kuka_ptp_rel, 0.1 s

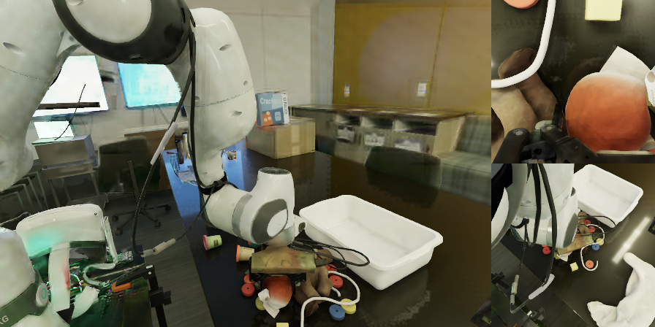R joints -18 43 14 -126 -36 165 -35, 511 19 28, 0 0 -100, -89 46 0, 82. Camera 261 -432 555, 36 88 -30, 92 -40 -7

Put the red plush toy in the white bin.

PTP_REL {A1 0.10, A2 -0.04, A3 -0.05, A4 -0.05, A5 -0.06, A6 0.04, A7 0.06}
GRIP(41.6)
